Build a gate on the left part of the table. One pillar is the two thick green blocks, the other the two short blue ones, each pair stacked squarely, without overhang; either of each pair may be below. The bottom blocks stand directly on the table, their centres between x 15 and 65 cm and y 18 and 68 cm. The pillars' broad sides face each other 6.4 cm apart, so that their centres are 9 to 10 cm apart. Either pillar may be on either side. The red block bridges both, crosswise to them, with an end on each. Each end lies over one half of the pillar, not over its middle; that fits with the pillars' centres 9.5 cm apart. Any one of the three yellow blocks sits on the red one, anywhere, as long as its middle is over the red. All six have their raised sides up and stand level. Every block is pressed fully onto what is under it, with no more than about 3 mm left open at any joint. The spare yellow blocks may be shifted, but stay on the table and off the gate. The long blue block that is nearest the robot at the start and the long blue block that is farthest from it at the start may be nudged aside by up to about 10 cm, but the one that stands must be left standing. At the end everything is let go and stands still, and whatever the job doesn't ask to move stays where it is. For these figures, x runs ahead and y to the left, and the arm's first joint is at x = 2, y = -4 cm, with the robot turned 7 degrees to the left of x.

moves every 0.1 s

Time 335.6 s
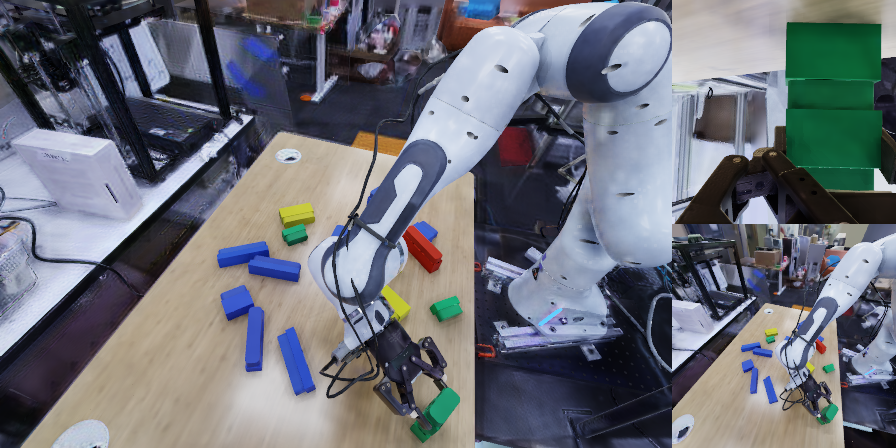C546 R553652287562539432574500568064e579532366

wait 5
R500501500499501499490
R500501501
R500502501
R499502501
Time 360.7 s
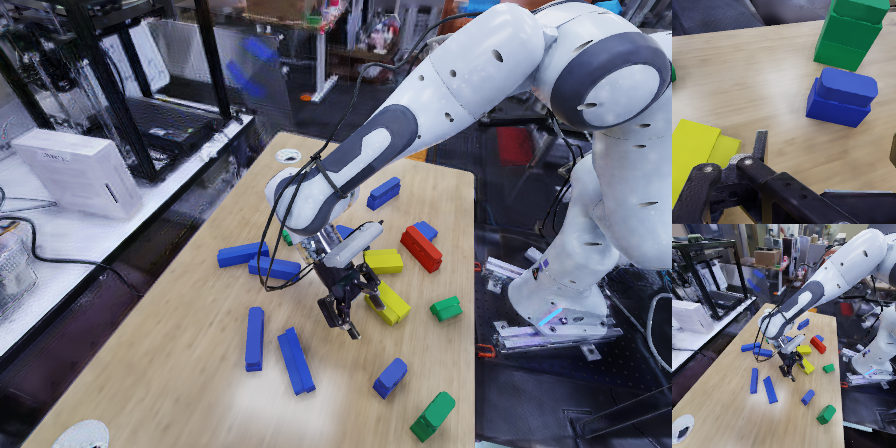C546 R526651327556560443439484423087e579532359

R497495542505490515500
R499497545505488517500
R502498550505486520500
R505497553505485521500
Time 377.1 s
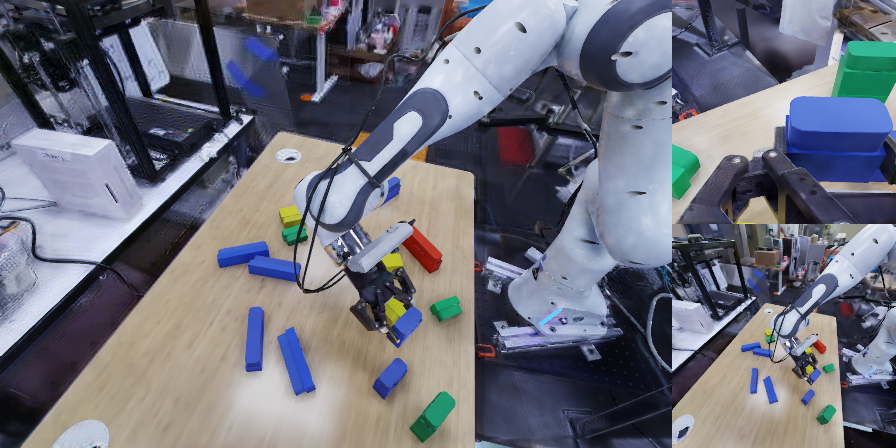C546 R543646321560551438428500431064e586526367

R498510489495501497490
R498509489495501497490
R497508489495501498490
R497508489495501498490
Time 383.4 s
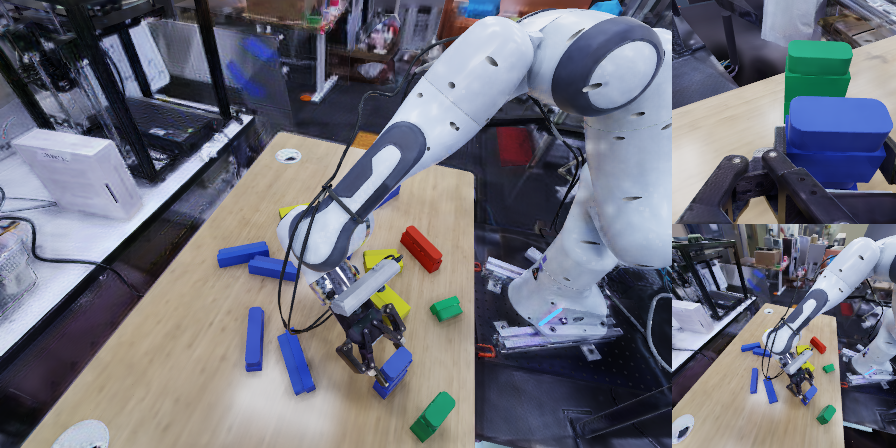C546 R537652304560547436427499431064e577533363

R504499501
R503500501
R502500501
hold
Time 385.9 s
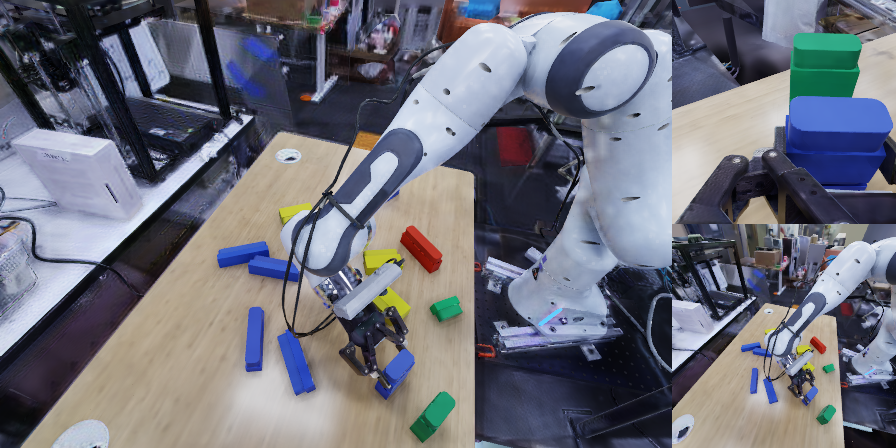C546 R539655304561546435427500432064e576534364

R495521500
R495522501
R494522501
R494523501
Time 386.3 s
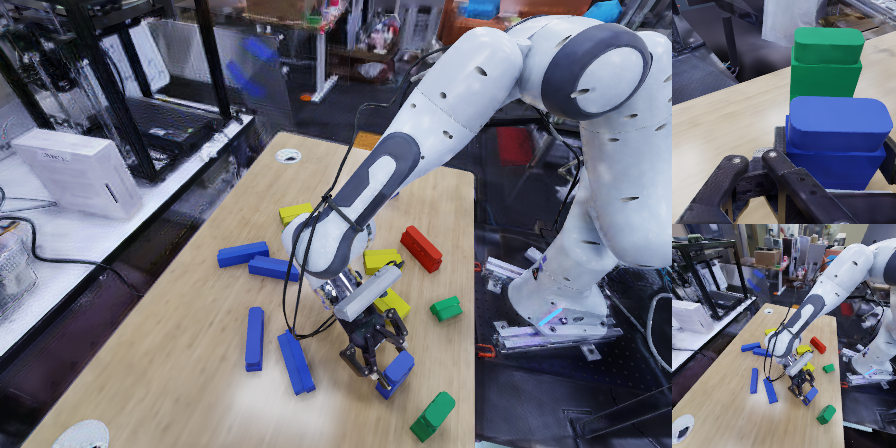C546 R539657304560546435427500432064e575535364

R494526501
R494528501
R500500500500500500490
hold
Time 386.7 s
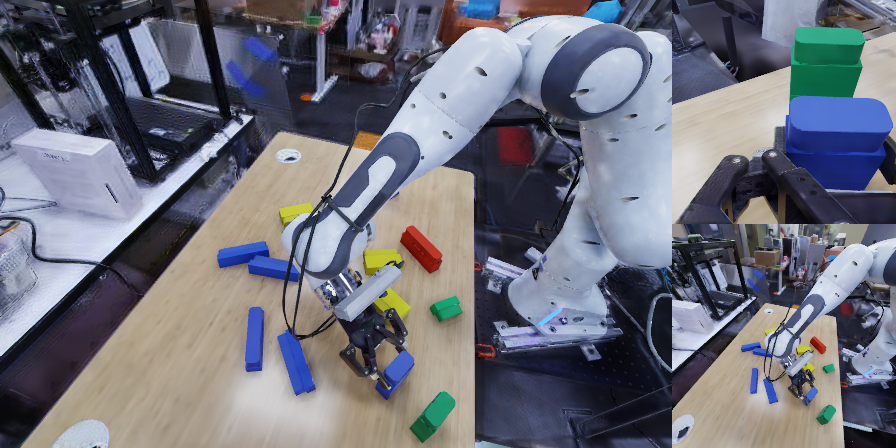C546 R539657304560546435427499432064e575535364

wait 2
R499499500
R498498501
R497498501
R496499501500501500490
R496499501
R496500501
R496500501
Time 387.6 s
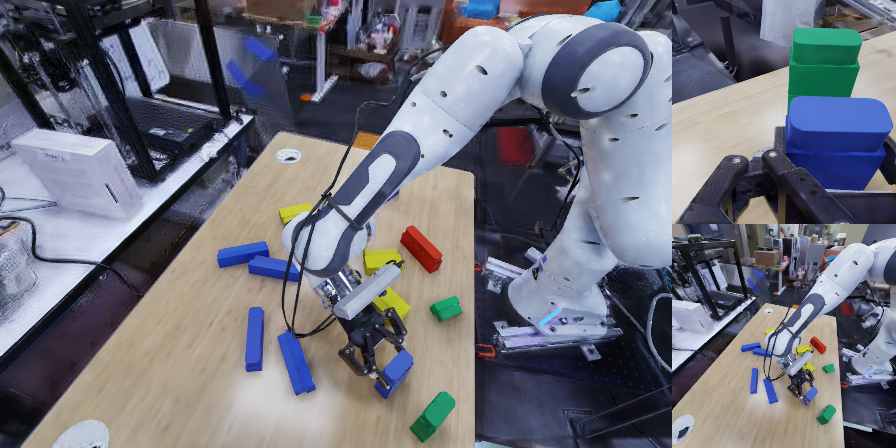C546 R538656304560546434426499432064e576535364

R497500501
R497500501
R497500501
R497500501
R497500500
R497501500
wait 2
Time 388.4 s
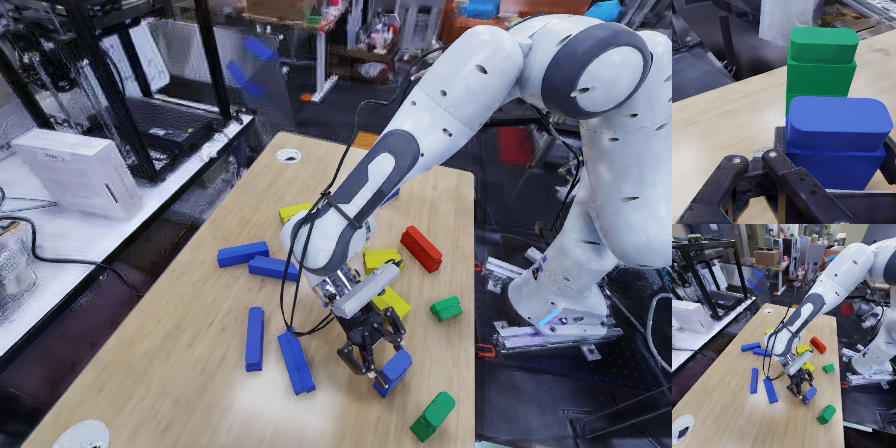C546 R538656304559546434426499432064e576535364

hold
hold
R500502499
R500502499
R500502499
R500502499
R500502499
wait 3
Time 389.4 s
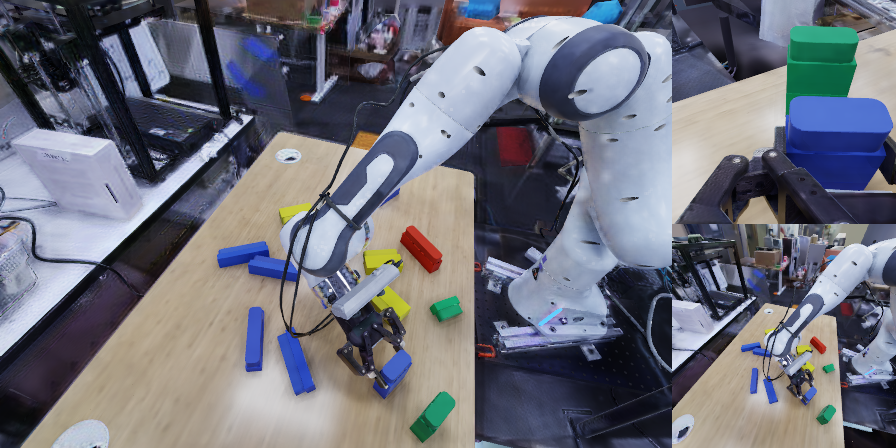C546 R538656304560546434426499432064e575536364

hold
hold
hold
R500500501500500500520
R500500500500500500520
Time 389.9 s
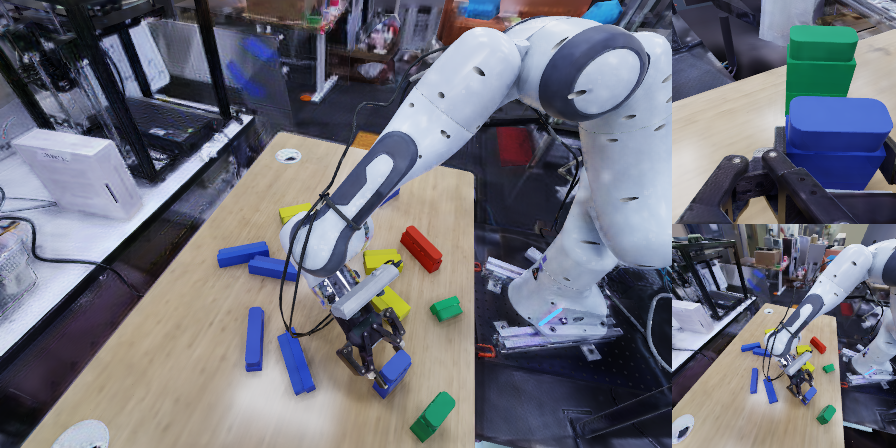C546 R537656304560546434426499432065e575536364

R501500500500500500520
R501500500500500500515
hold
hold
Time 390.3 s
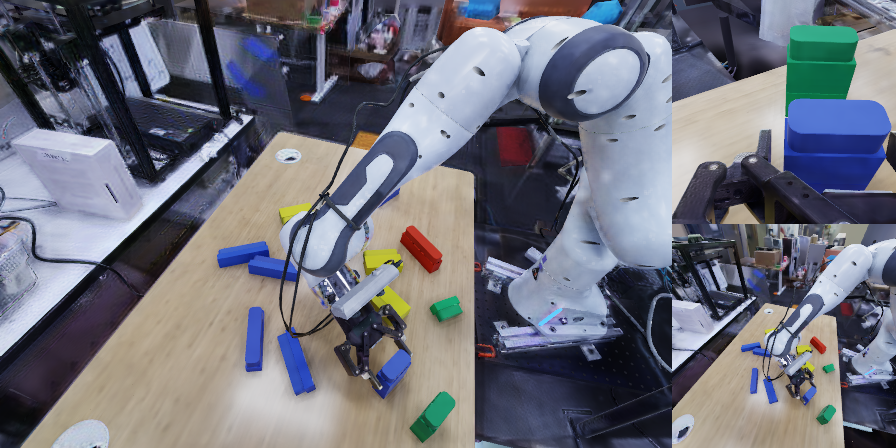C546 R537656304560546434426499432083e575535364

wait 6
R500494501
R499488501
R498474503
R496460506
R495443511501501502500
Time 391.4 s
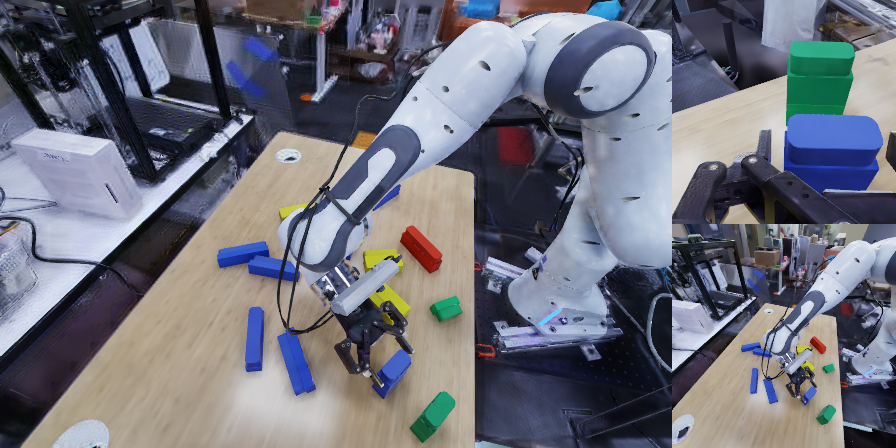C546 R537651304561545435427500432083e577533364

R495431517502502503500
R498426526503503504487
R502426532504503504487
R509438542506504505487
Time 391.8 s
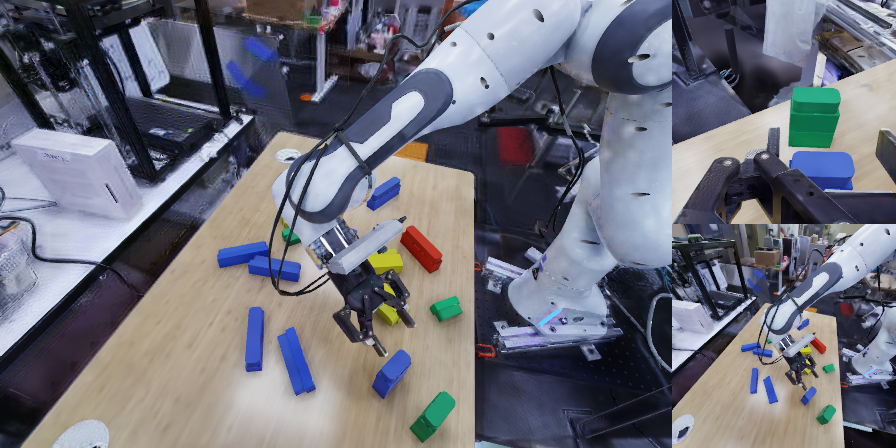C546 R535630310559547435426499432071e588524364

R515450550507504505500
R520470554508504505500
R524486555509503505500
R524497553509502505500
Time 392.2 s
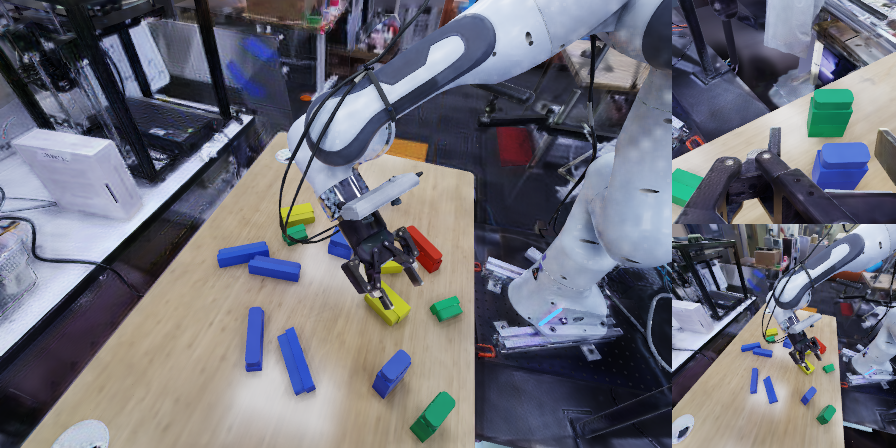C546 R537619325554553435423500437070e599517364

R525506551508501506500
R525511550508501506500
R524515550508501507500
R523519549508501507500
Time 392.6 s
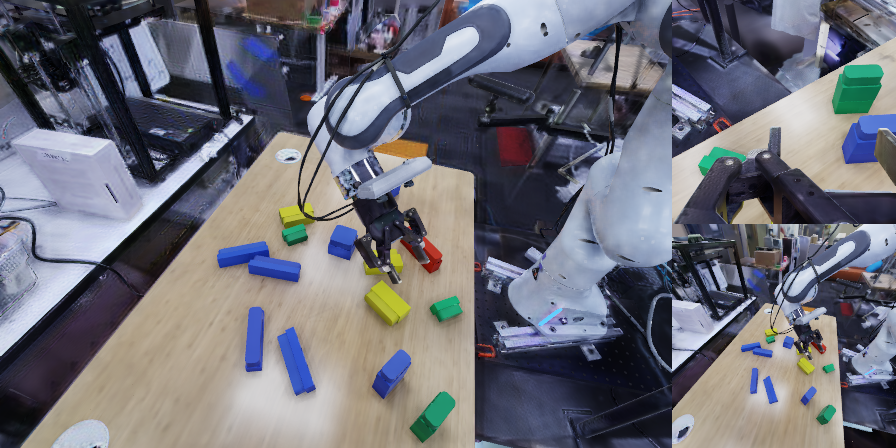C546 R543621338550558436421501439070e605514364

R522522548509501508500
R522523547509501508500
R522524547509501508500
R522524547509501508500
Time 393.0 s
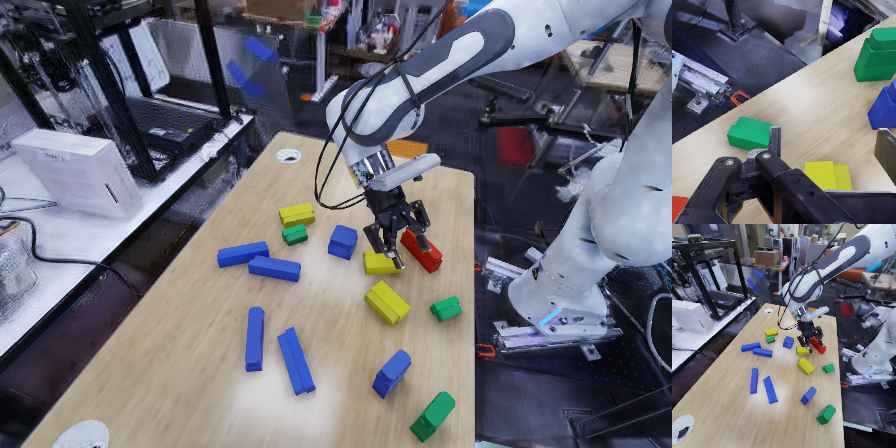C546 R547627349546563438419501441070e608513365

R522523547509501507500
R522523547509501507500
R522523547509501507500
R522522547509500507500
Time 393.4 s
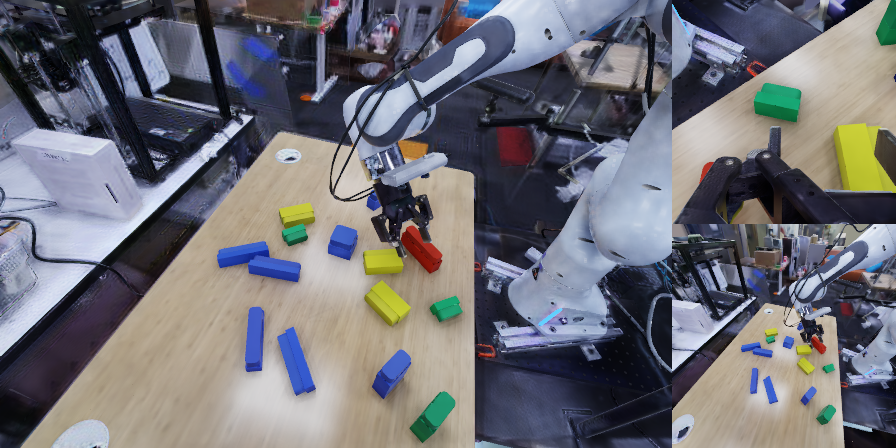C546 R552635363540570441417501445070e611513367

R523522547509500507500
R523522547509500507500
R522522546509500507500
R522522546509500507500
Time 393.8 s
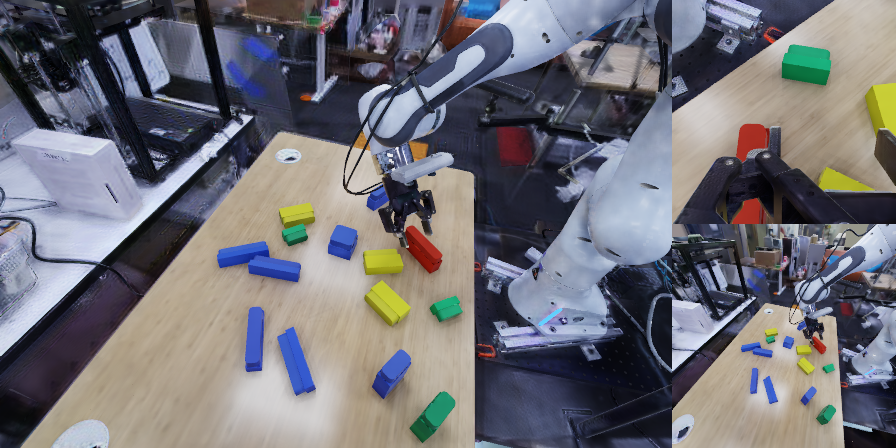C546 R556642376535575444415501448070e612513369

R521521543508500506500
R520519539508499506500
R516514528506498504500
R513513524506498504500
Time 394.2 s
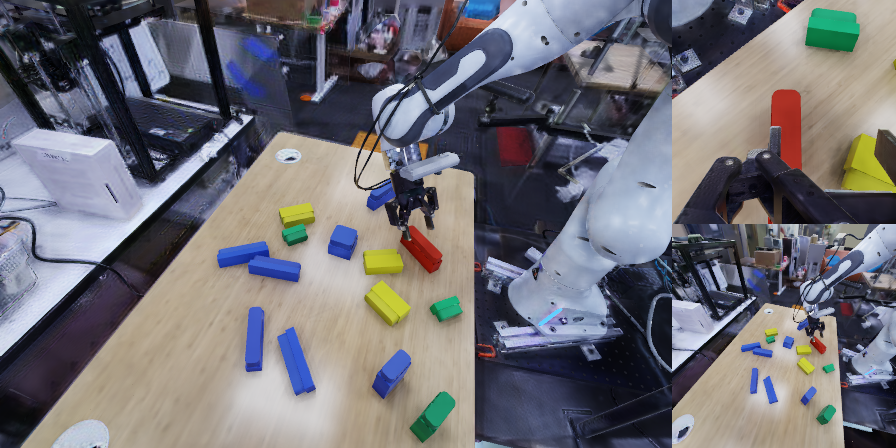C546 R560647385531579447413500450070e613513370

R511512521505497503500
R511512521505497503500
R511511520505497503500
R510512518504497503500
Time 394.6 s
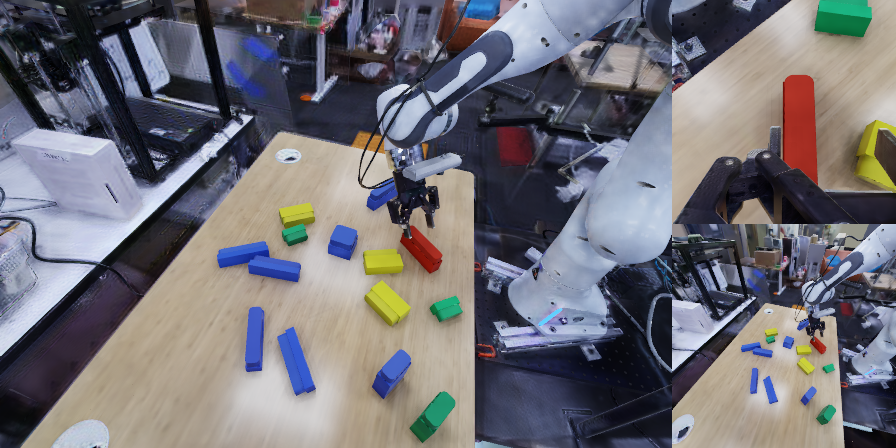C546 R562649389529581448413500451070e613513371

R510512515504497502500
R509512513503497502500
R508513511503497501500
R508514509503496501500
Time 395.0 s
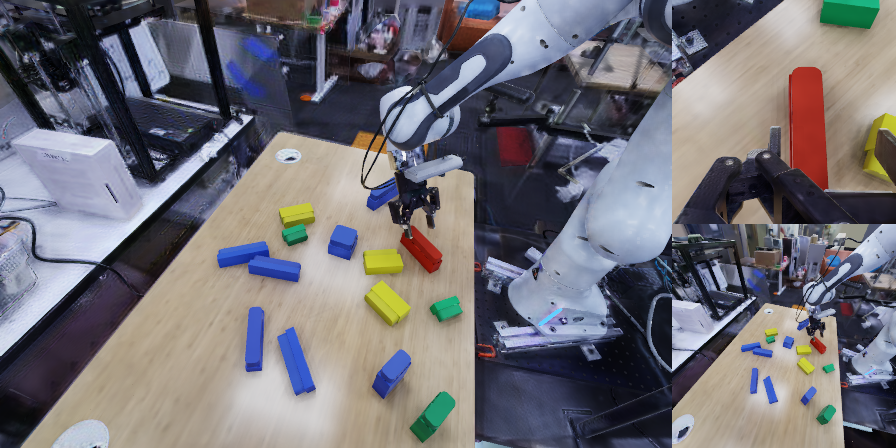C546 R563651390528581449412500452070e613513372

R507513508503496501500
R507511508502496501500
R506509508502496501500
R505507508502496501500
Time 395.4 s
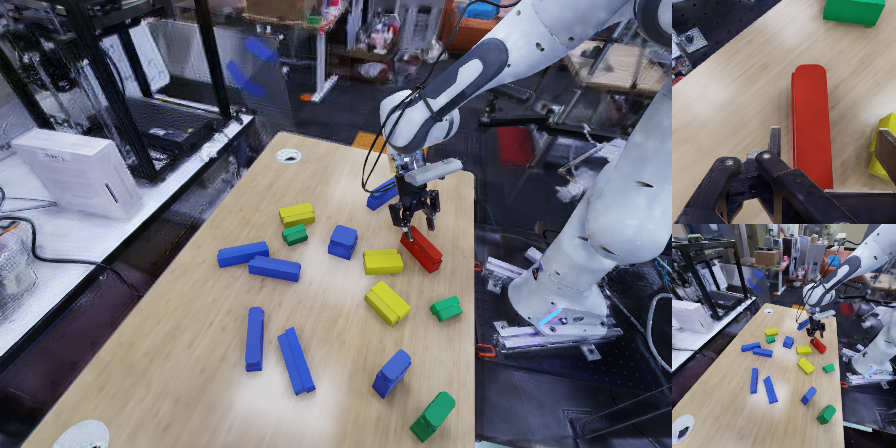C546 R564653390528581449412500452070e612513372

R504505508503496502500
R504505508503496502500
R504504508503496502500
R505503506502497501500
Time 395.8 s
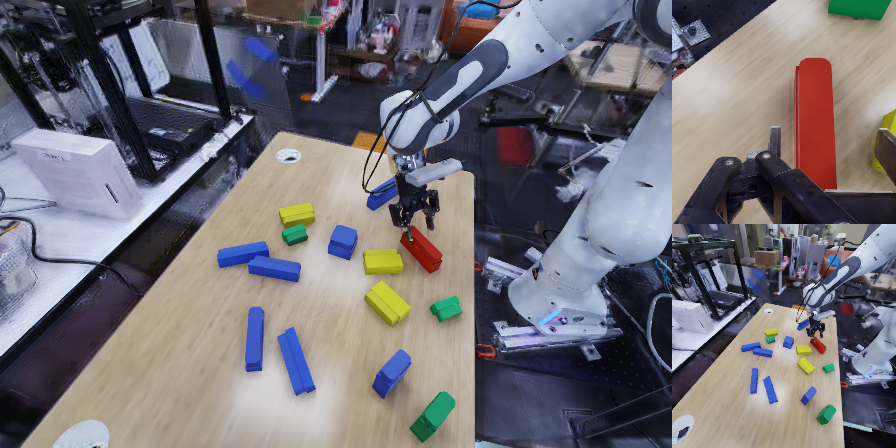C546 R564654391528582451413500450070e612513372

R504502504
R502501502
hold
hold
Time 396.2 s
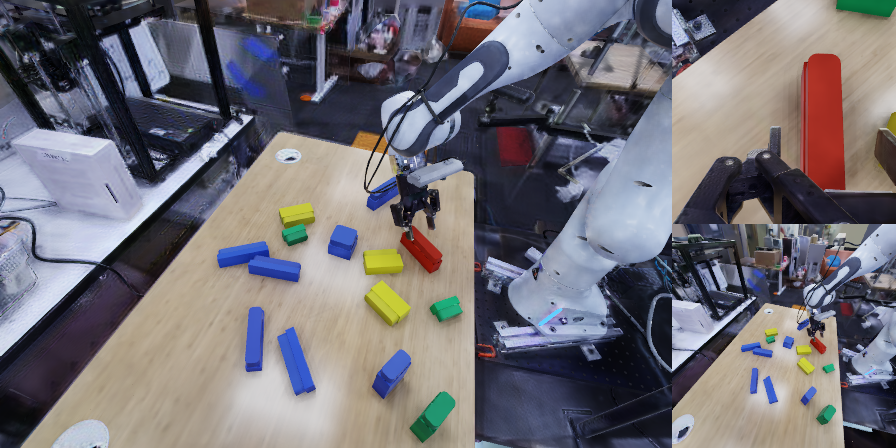C546 R565655392528583452414500449070e612513373

hold
hold
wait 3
R501504499
R501509498
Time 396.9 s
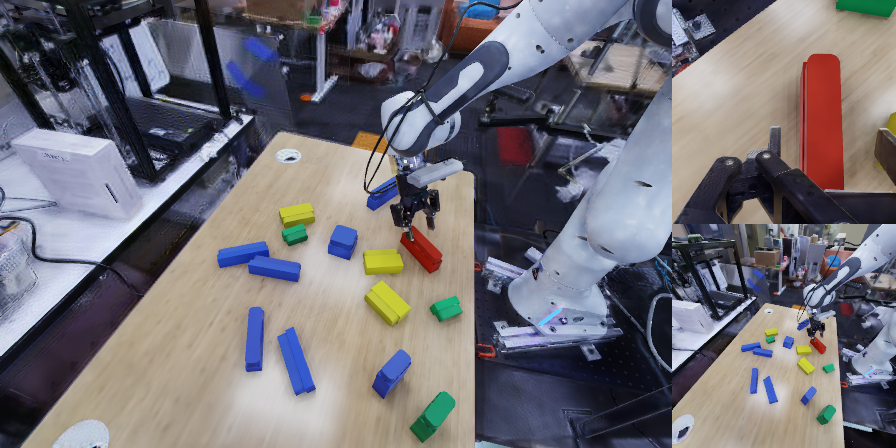C546 R565655392528583452414500449070e612513373

R502516495
R503520494
R502522493
R500518495
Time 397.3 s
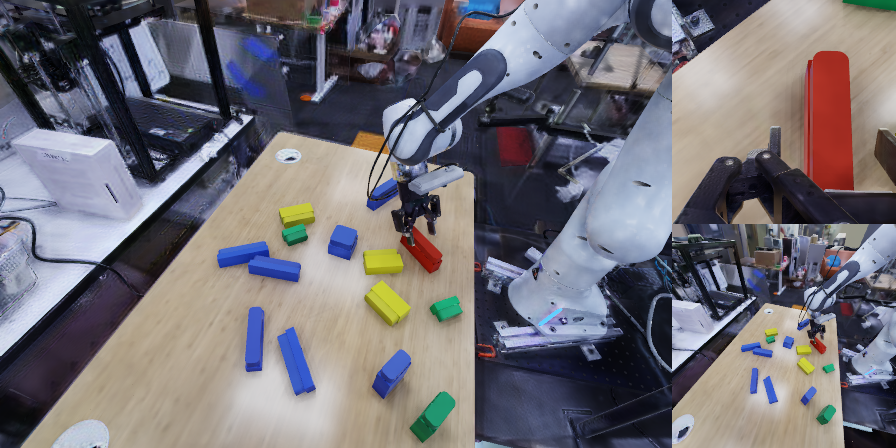C546 R566659391529584453414501449070e611514373

R499516495
R498514496
R498513495
R498510495
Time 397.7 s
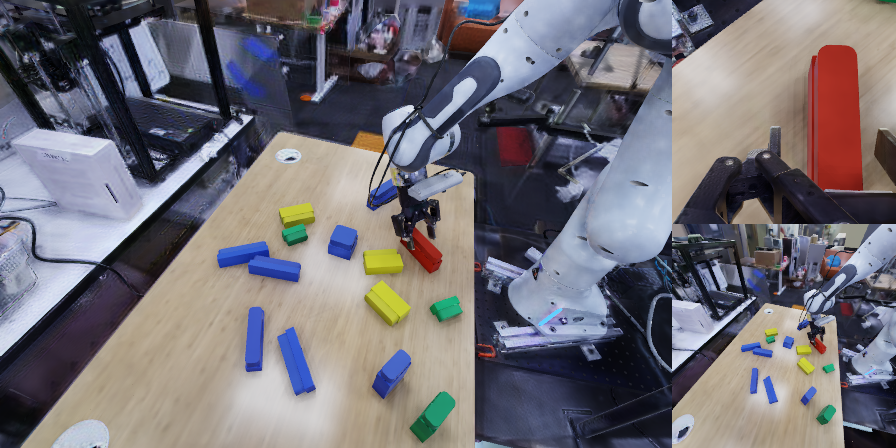C546 R567662391529583453414501448070e609515375

R497510495
R497510495
R497509494
R497509494
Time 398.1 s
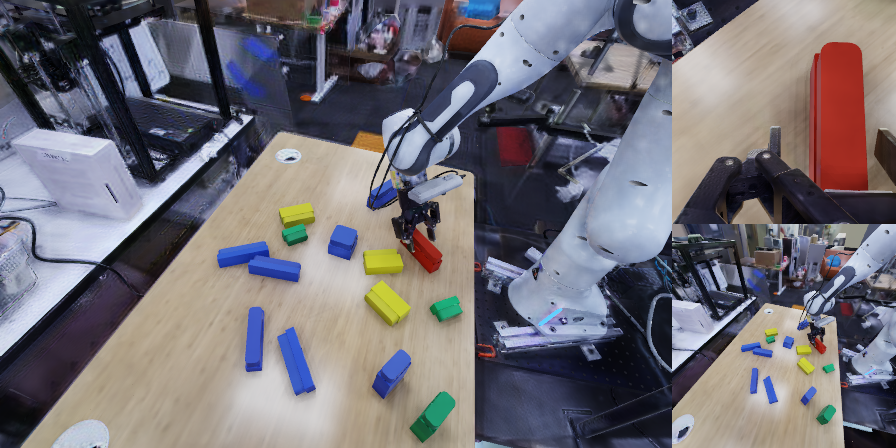C546 R567664390530584454415501448070e608515375

R497508494
R496507494
R496506495498502501464
R496505495498502501464
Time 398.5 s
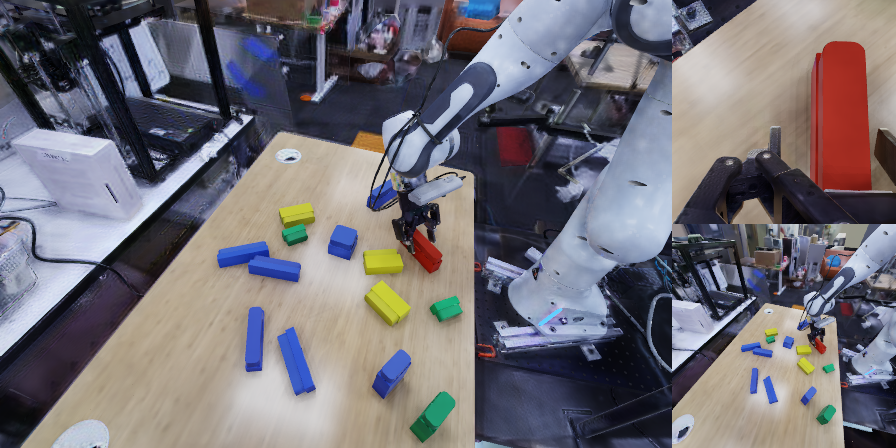C546 R568665390530584454415501448062e607516375

R496504495498502501465
R496504495498502501480
R495504495
R496504495
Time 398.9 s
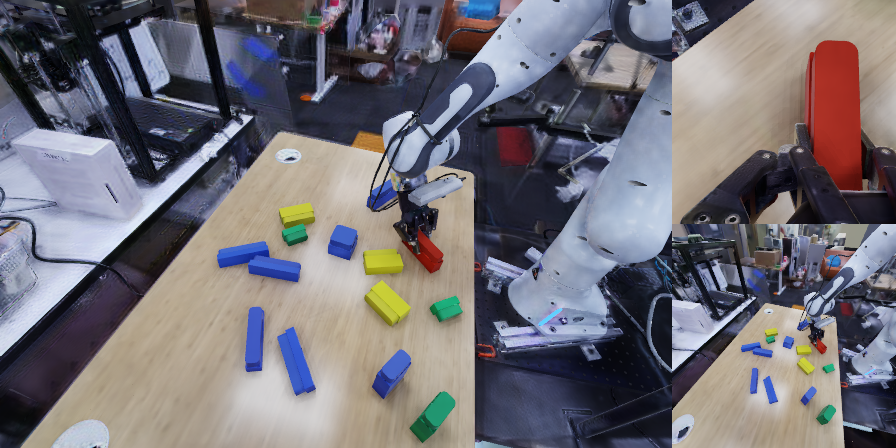C546 R567665389529583453414501449034e607516376

R497503497
R497502498
R498500499
R498499500
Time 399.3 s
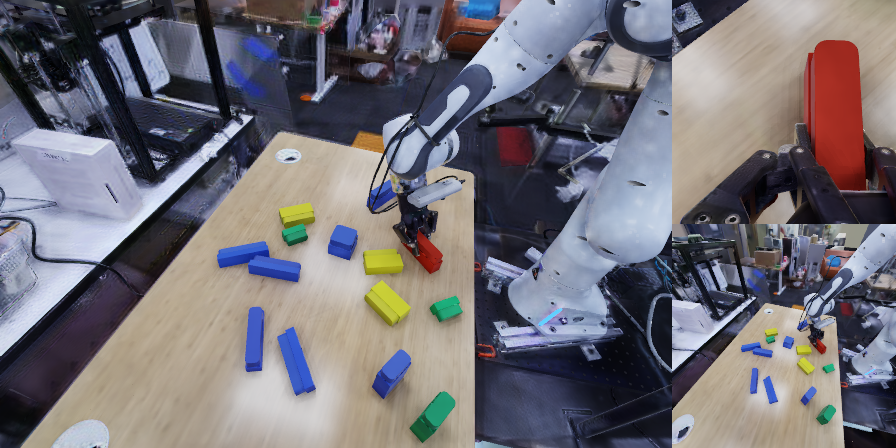C546 R567666388528583452414500449034e606516376

R498498501
R498498502
R499498502500500500466
R499499502500500500466
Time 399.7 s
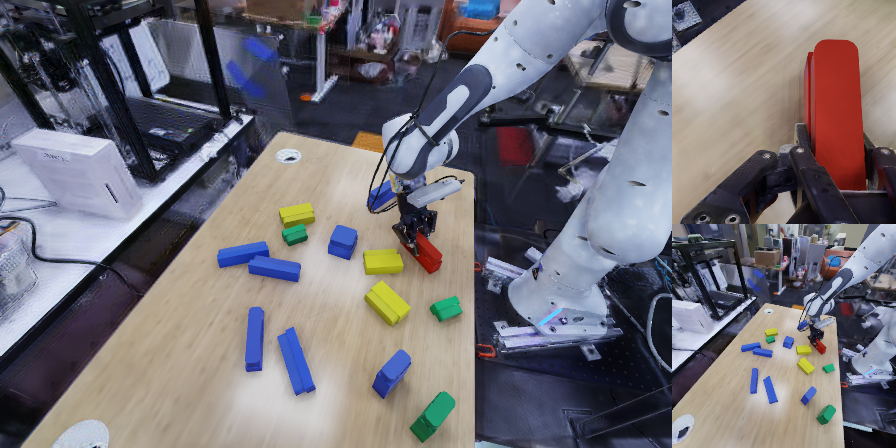C546 R566666389528583452414500449033e606516376

R500499501500500500466
R500499500500500500468
R501499500500500500468
R501499500500500500468
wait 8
R500493499
R501487499
R499473492
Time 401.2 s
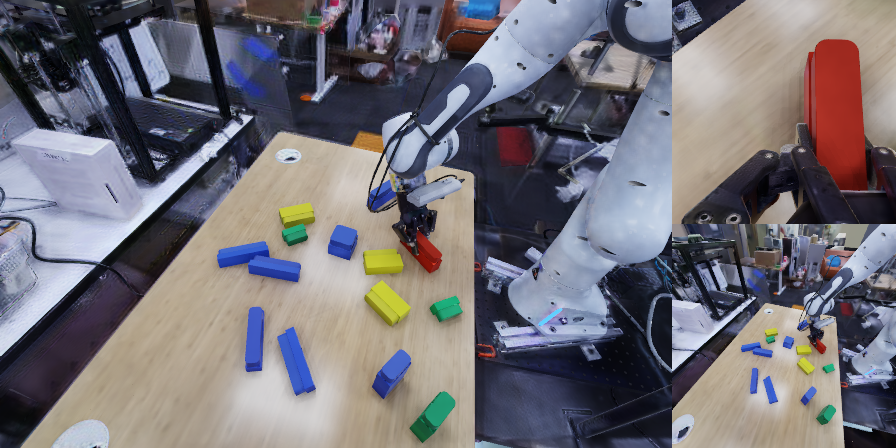C546 R566665389528583452414500449032e607516375

R497461486500499499490
R493453469500498500490
R489450454501497500490
R489458446502497499490
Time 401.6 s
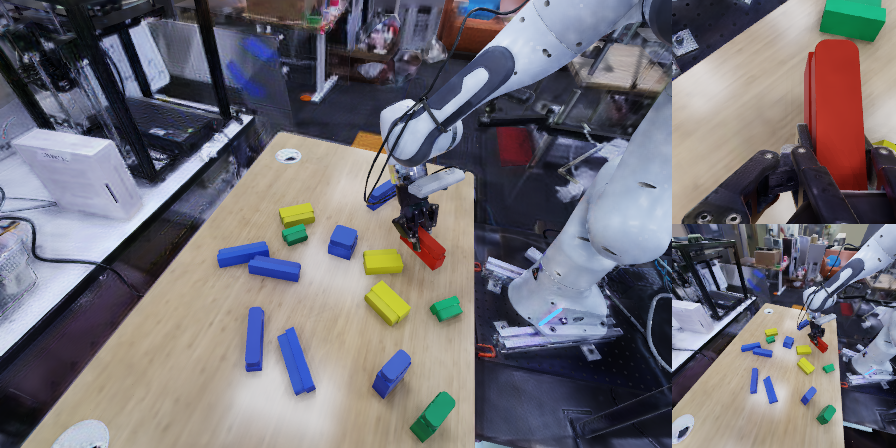C546 R563653381529582451416498446032e614512369

R492468445503497499490
R495476449503498499490
R499485466
R499487468502499499490
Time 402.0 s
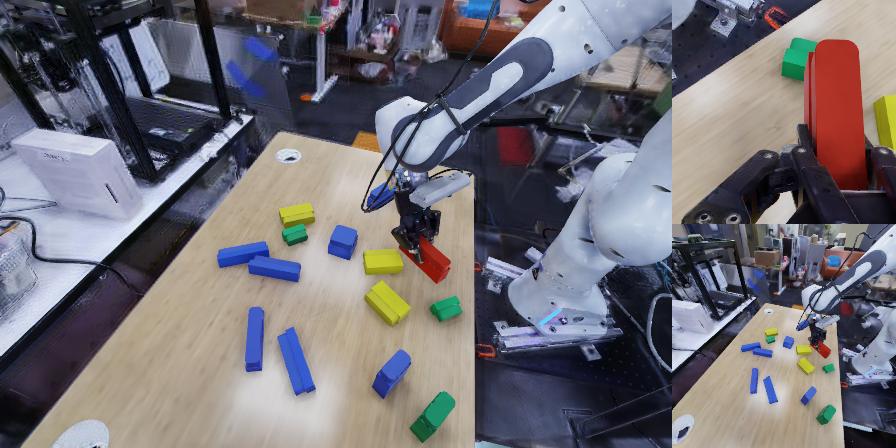C546 R560646366531583453418498442032e620510361

R498487466
R495486459501499498490
R497488467
R496487465502499499490
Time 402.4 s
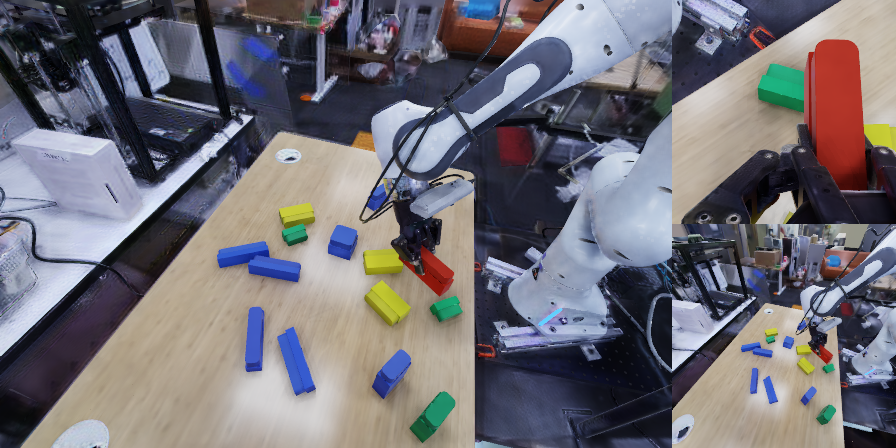C546 R558643356533582454420498440032e622509358

R495486464502499499490
R493484459502499499490
R495487468
R493487467503499499490
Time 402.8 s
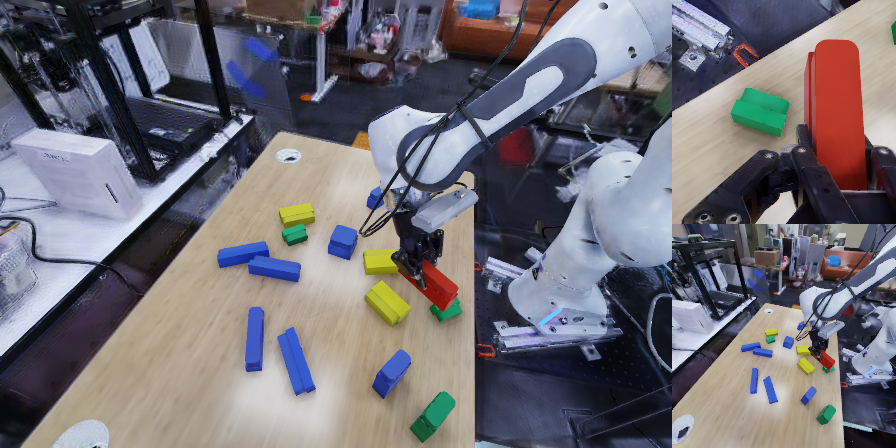C546 R556640345534583455422498437032e624509355

R492486464
R490485459502499499490
R492487467
R491489466502499499490
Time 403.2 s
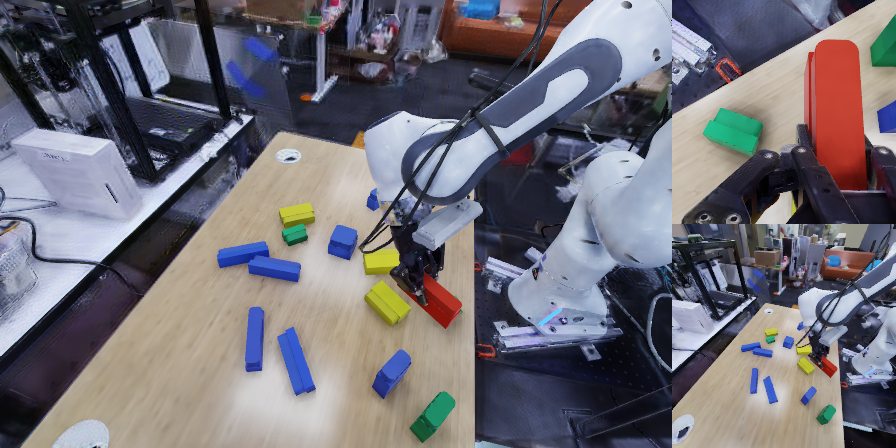C546 R553637334535583457424498435032e625509353

R491490467501499499490
R491491466
R493493474
R493497477502500498490
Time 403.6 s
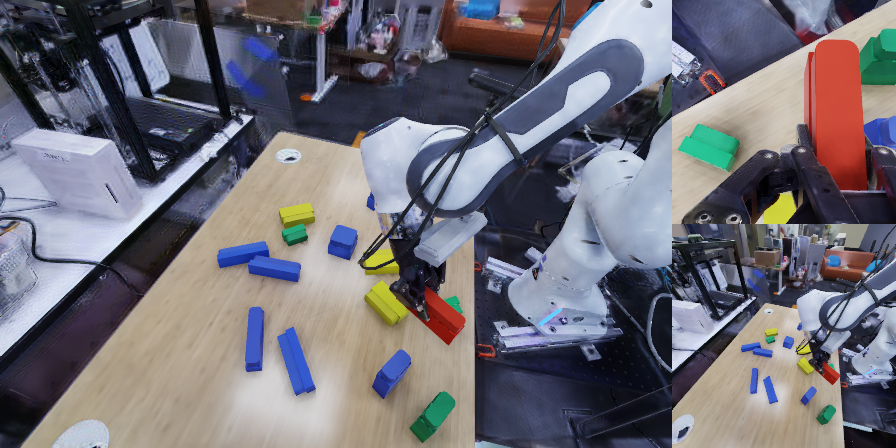C546 R552635325535583458426498433032e625509352

R493500480
R492502481
R492504484
R492508488
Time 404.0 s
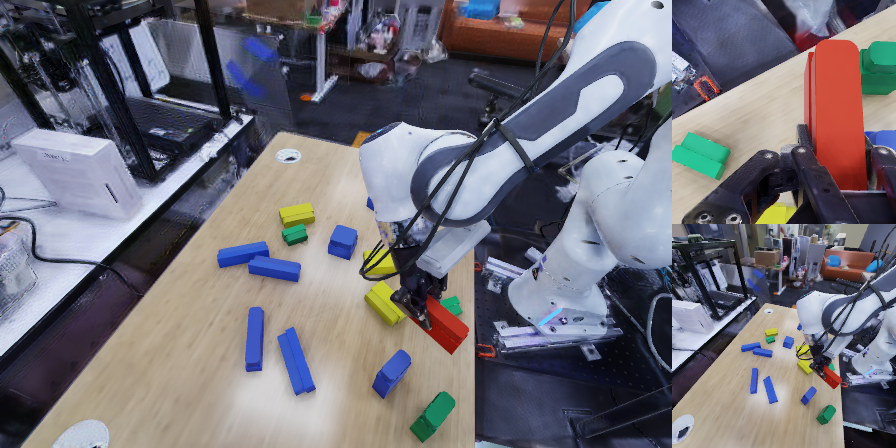C546 R551634321536584459426499432032e625509351

R492511491500502498490
R492513493
R492513494
R492513494
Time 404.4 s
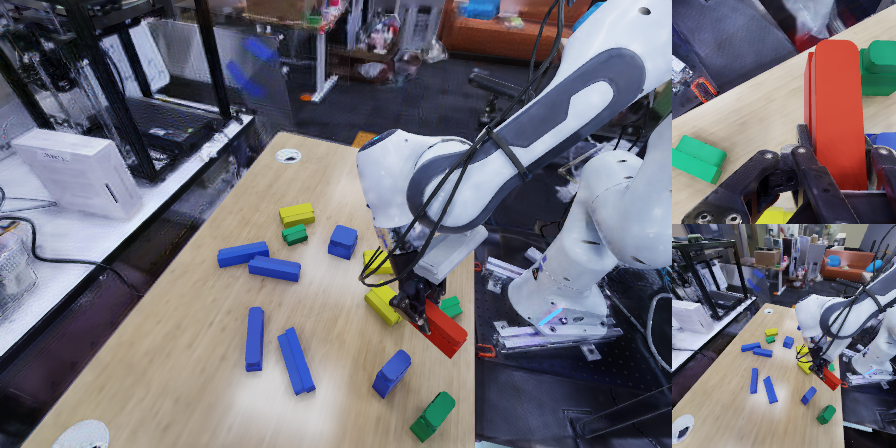C546 R551637320537583458426499432032e622509352

R492511495
R493509495
R493507495
R493506495
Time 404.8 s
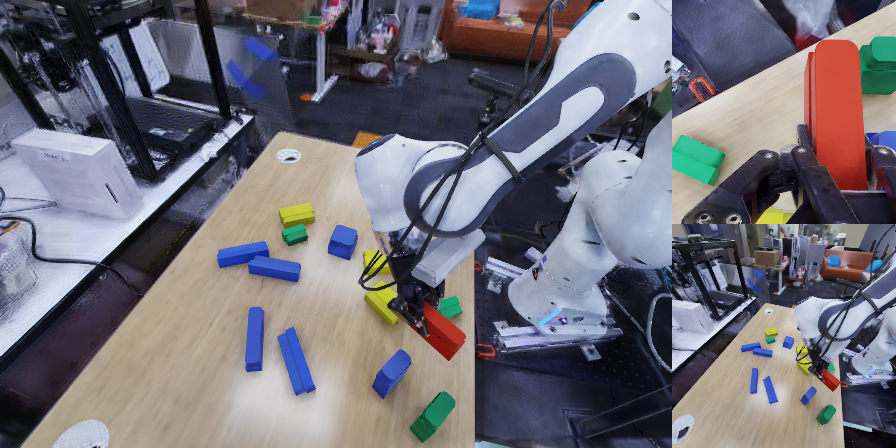C546 R551638320538583458426500433032e621510352

R493505495
R493505495
R493505496
R493505496
R494504496
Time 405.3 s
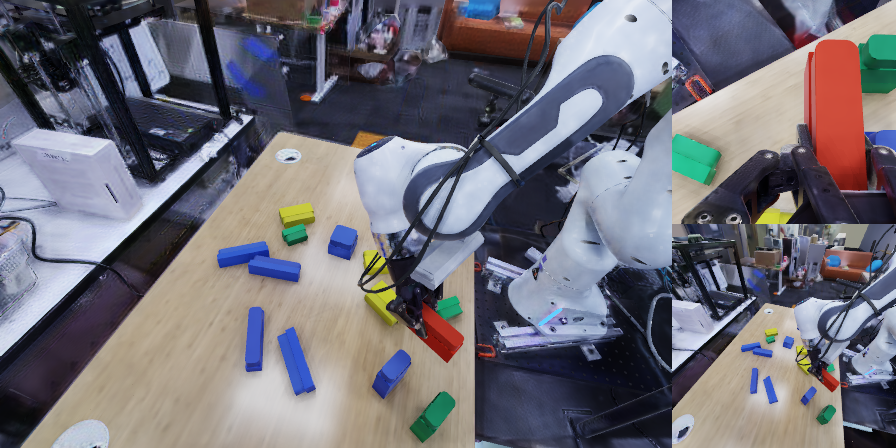C546 R550639319537583458426499433032e620510352

R496503498
R497501499
hold
R500499502
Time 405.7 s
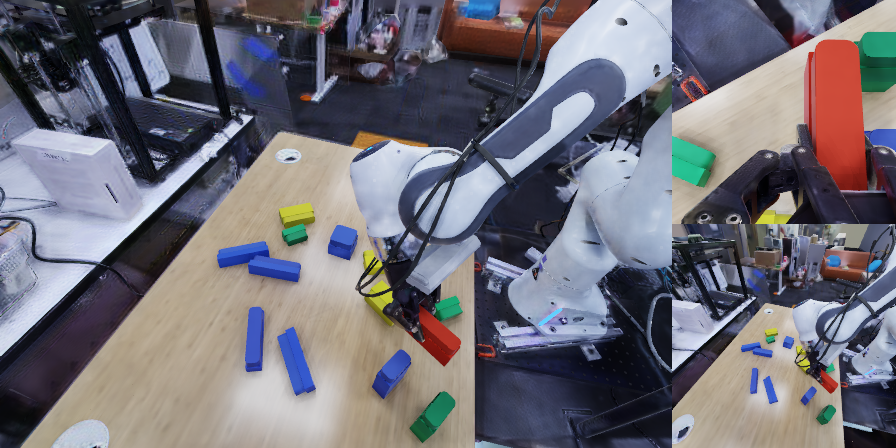C546 R549640318537583458425500433032e618510353

R501499502
R501499502
R502499502
R502499501
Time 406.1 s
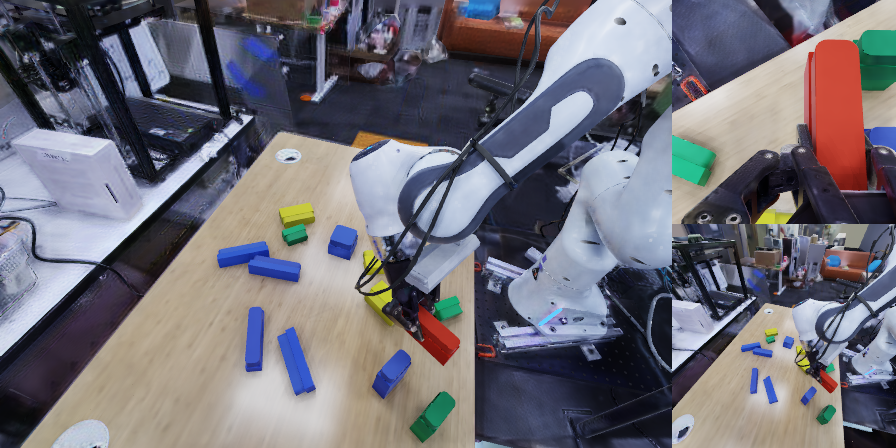C546 R549640318537583458425500434032e618510353

R502499501
R502499501
R502499501
R502499501
R502499501
R502499501
R502499501
R502499501
R502499501
R502499501
R502499501
R502499501
hold
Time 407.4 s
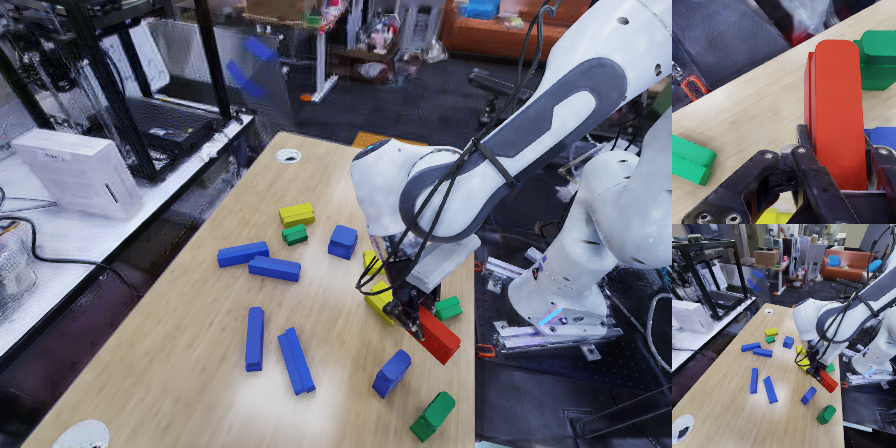C546 R549640319537583458425500434032e619510353

hold
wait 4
R498500495
R496500489
R491501475
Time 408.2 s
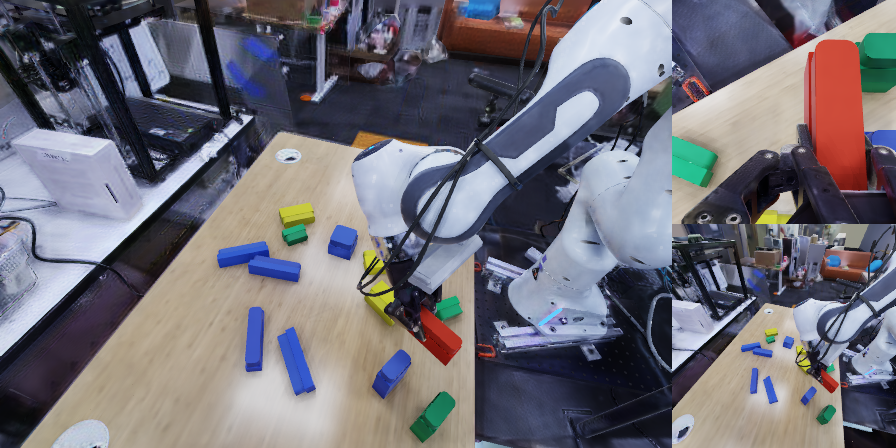C546 R550640318537583459426500433032e619510352

R486501462
R484501464
R481504460
R479507460500501500490
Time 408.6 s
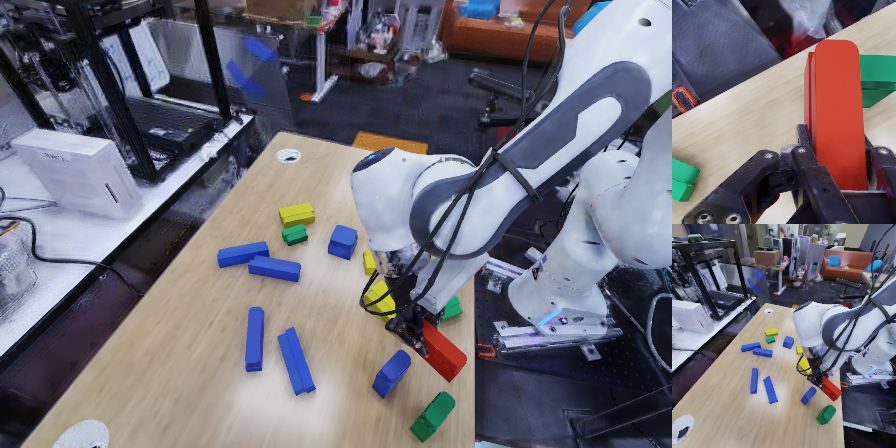C546 R549638309537584460426500432032e618510351

R479509460
R481509467
R482510471
R483510475
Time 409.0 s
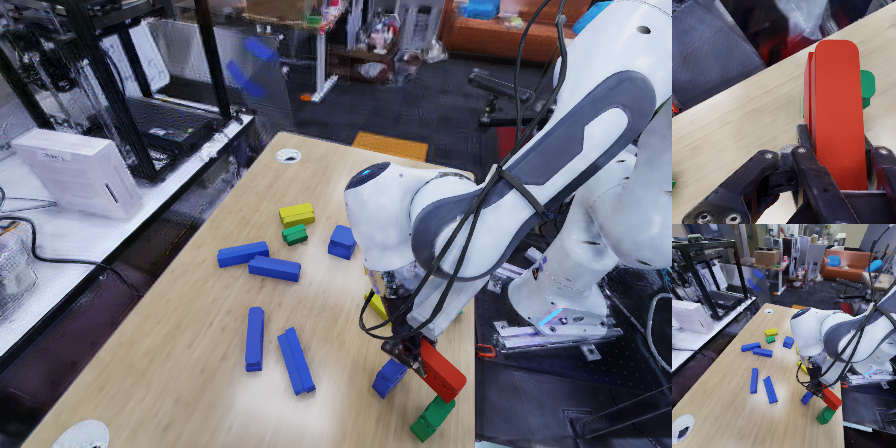C546 R546639302537584461427501432032e615511351

R483509476
R485509478
R486509479
R487509481
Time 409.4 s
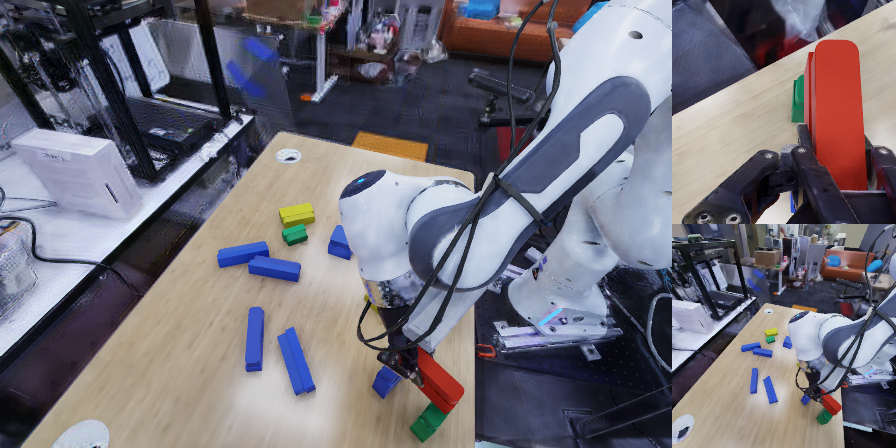C546 R545639298537584460427501432032e612512351

R487509482
R488511484
R488512485
R489512487
